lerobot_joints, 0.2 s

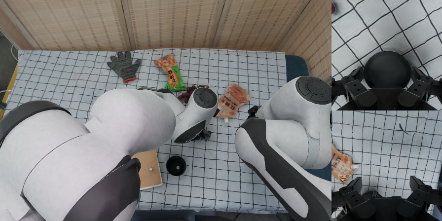R joints 6 -25 -14 -161 -8 136 42, 353 -290 193, 0 0 -100, -100 -5 0, 85. L joints -32 30 -8 -125 10 155 -56, 417 -119 14, 1 0 -100, -60 -80 0, 85. Camera 154 -18 874, 38 1 -93, 4 -100 0
{"right_j1.pos": 6.3, "right_j2.pos": -25.1, "right_j3.pos": -14.0, "right_j4.pos": -161.1, "right_j5.pos": -8.3, "right_j6.pos": 136.2, "right_j7.pos": 41.6, "right_grip.pos": 100, "left_j1.pos": -32.2, "left_j2.pos": 30.5, "left_j3.pos": -8.5, "left_j4.pos": -124.7, "left_j5.pos": 10.0, "left_j6.pos": 154.7, "left_j7.pos": -56.4, "left_grip.pos": 100}

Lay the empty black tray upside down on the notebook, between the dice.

{"right_j1.pos": 6.3, "right_j2.pos": -25.1, "right_j3.pos": -14.0, "right_j4.pos": -161.1, "right_j5.pos": -8.3, "right_j6.pos": 136.2, "right_j7.pos": 41.6, "right_grip.pos": 100, "left_j1.pos": -32.2, "left_j2.pos": 30.2, "left_j3.pos": -8.5, "left_j4.pos": -125.0, "left_j5.pos": 10.0, "left_j6.pos": 154.8, "left_j7.pos": -56.4, "left_grip.pos": 53}
